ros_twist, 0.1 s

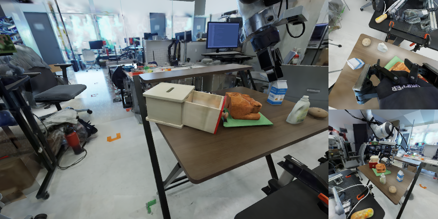R 542 -57 142, -48 -14 -87, -39 92 7, 87. Camera 244 441 268, 85 -27 -45, -32 -95 -4

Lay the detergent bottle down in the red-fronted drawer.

twist: {linear: {x: -0.008, y: -0.041, z: -0.012}, angular: {x: -0.07, y: 0.16, z: -0.19}}
gripper: {position: 0.087}
